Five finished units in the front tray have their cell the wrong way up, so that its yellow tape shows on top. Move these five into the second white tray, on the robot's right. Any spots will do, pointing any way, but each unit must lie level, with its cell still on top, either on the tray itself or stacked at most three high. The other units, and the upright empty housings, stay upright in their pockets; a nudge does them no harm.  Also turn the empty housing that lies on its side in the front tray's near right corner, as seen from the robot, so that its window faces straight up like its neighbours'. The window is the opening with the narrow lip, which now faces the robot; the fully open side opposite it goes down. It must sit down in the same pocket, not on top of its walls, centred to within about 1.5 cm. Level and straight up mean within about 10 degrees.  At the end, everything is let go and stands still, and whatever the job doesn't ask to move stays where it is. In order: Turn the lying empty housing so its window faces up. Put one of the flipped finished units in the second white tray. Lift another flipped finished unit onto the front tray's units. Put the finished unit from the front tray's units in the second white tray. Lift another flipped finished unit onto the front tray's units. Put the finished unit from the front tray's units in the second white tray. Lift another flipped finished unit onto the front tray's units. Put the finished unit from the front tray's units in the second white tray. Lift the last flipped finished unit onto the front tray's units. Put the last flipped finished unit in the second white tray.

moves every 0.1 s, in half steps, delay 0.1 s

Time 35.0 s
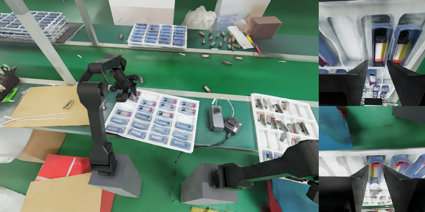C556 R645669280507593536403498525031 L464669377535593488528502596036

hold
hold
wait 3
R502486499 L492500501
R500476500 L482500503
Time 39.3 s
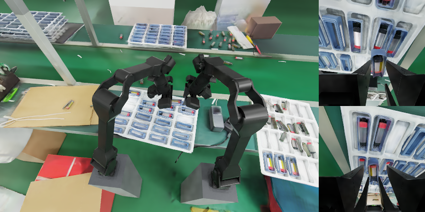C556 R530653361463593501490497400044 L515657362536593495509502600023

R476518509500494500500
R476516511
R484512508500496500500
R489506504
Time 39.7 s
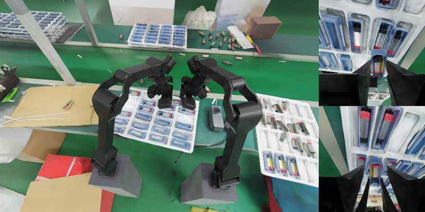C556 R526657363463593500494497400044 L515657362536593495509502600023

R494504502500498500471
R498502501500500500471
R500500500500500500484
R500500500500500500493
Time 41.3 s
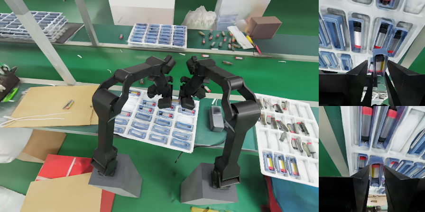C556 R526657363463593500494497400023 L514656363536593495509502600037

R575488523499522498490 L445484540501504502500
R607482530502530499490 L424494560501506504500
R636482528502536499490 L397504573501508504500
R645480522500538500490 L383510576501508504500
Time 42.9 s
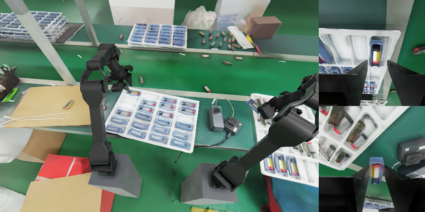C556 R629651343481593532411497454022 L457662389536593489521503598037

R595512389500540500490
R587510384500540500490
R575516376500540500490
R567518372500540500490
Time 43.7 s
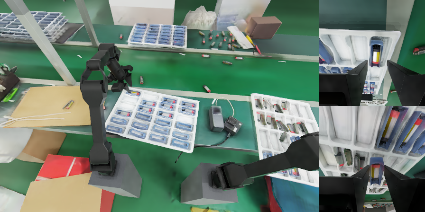C556 R656658292501593537400497509022 L457663389536593489521503598037

R512520401500528500490
R506516430500518500490
R502508465500508500490
R501502487
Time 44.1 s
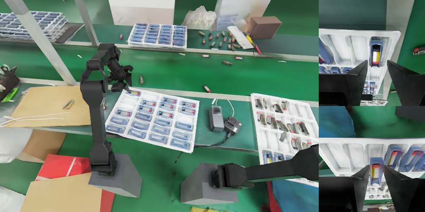C556 R657662277506593537403497524022 L457663389536593489521503598037

hold
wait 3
R498504501 L500504500502502499500
R498508501 L500508500
R496516501500502500490 L499516498500504500500
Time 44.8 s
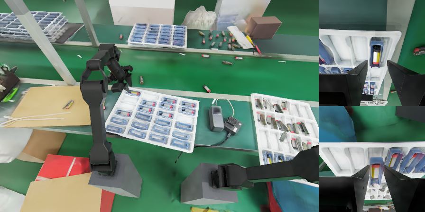C556 R657662277506593537403497523022 L457664389536593489522503598037

R496522501 L499520498
R497522499 L499522498500504500500
R499518498 L500518500
R498518501 L500516500
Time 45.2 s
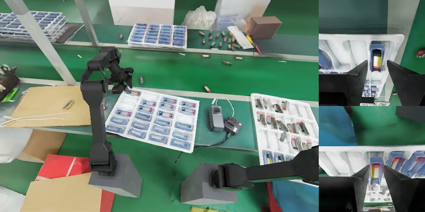C556 R657666277507593537403498524022 L457667388536593489524502597037

R500518500 L502518499
R500512500 L500512500
R500508500 L500508500
R500504500500500500514 L500504500500500500478
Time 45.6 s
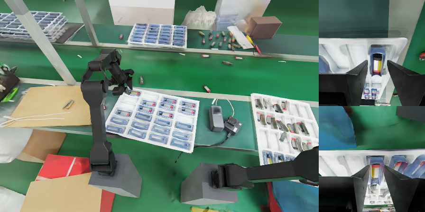C556 R657669277507593537403498524022 L457669388536593489524502597037

R500502500500500500512 L500502500500500500478
R500500500500500500509 L501502497500500500489
L502502499500500500492
L500500500500500500492
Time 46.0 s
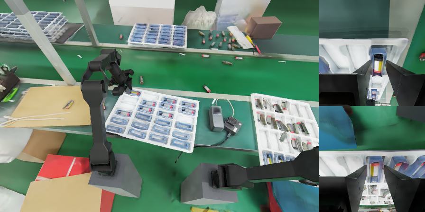C556 R657669277507593537403498524032 L457670388536593489524502597023

L500500500499500498492
hold
hold
hold
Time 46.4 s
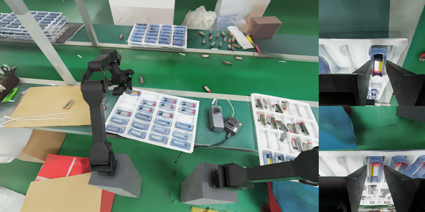C556 R657669277507593537403498524032 L457670388536593489524502597023

hold
R500488500 L500492500
R500476500 L500482500
R501456508500498500500 L501458502
R499442520500496500500 L501442502
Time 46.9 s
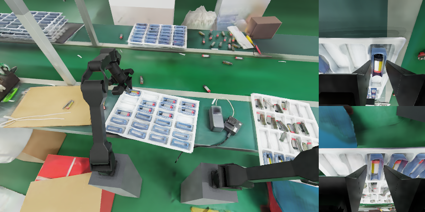C556 R657665277507593537403498524032 L457667389536593489524502597023

R494448558500484500500 L517442500501498502490
R489464590500474500500 L535452496
R477472622500466500512 L576470486499496503490
R465472635500462500512 L606482481501494504490
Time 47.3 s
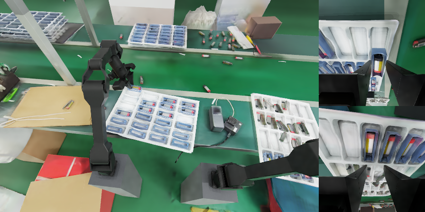C556 R655657290501593537401497511036 L462658388535593489524503597023

R451474638499460498505 L630490466501492504490
R444476634499458498500 L637492455501490502490
R431480629500458500500 L634494441502490499490
R423480625500458500500 L631498434502490499490
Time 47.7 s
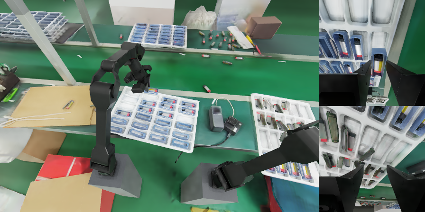C556 R644652321490593536402498479044 L491656379534594491518503598023

R411484617500460500500 L619500425501490497490
R406484612502460499500 L608502423500490496490
R393488602500460500500 L576502440499494496490
R387488596500458500500 L551502455499496498490
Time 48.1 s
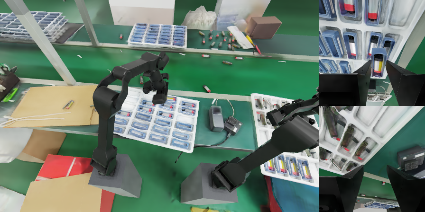C556 R625649343480593532412498452044 L513657365535593494512502599023

R378492584500458500500 L521498481
R372492576500458500500 L506498493
R368498563500460500500
R365498555500460500500
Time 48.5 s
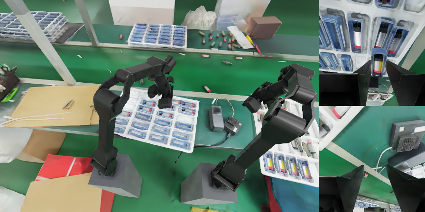C556 R600648359472593524430497429044 L515657362535593494510502599023

R359502540500460500500
R354502533500458500500
R353504519500458500500
R352506511502460499500
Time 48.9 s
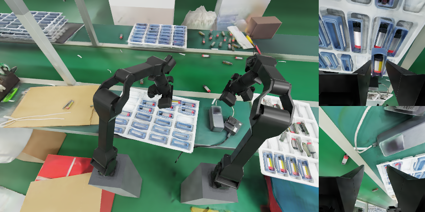C556 R571649366466593515454497411044 L515657362535593494511502599023

R351510496500460500500
R351512485500460500500
R369512476500462500500
R385512473500466500500
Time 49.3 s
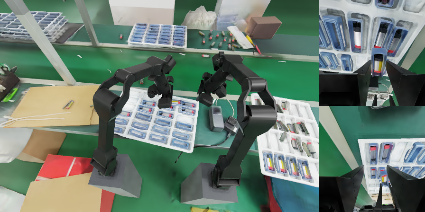C556 R542651364463593505480497402044 L515657362535593494511502599023

R426508481500480500500
R459506488500490500500
R488504496
R495500498
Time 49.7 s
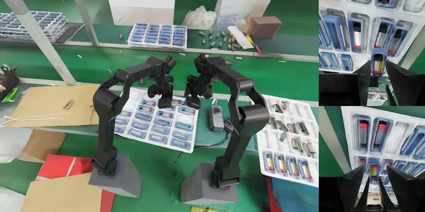C556 R531652361463593501490497401044 L515657362535593494511502599023

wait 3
R498502501
R494504502
R484510504
R480516503500498500500
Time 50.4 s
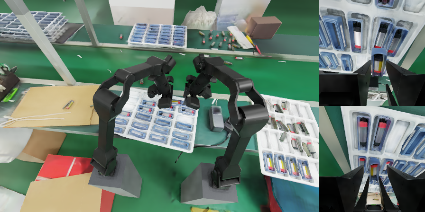C556 R530653361463593502490498401044 L515657362535593494511502599023

R478520504
R478520504
R482514504
R488510502
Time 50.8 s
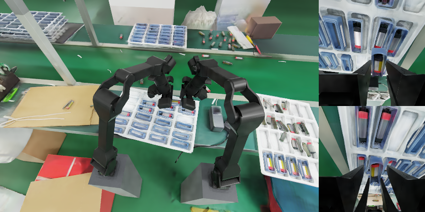C556 R526656362463593501491497400044 L515657362535593494511502599023

R496504501500498500471
R500502500499498498471
R500502500500500500484
R500500500502500499493
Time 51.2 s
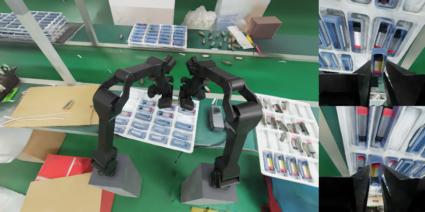C556 R525657362463593501491497400023 L515657362535593494510502599023

R500500500500500500493
R500500500499500498493
hold
hold
